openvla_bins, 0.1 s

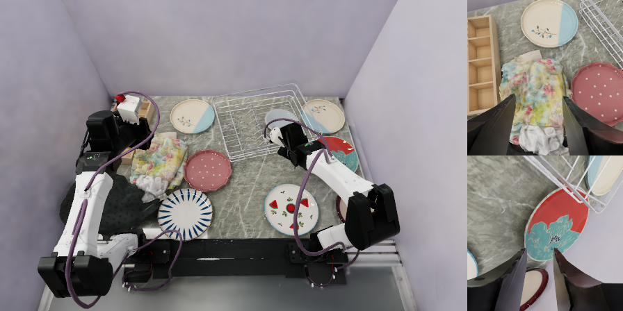R 258 -9 963, 19 -12 98, 49 -85 -19, 32. L -292 -79 831, 22 -52 83, 97 23 -12, 54. Camera 955, 2 -52 -85

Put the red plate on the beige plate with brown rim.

132 138 133 130 133 131 95 128 128 128 128 128 128 159
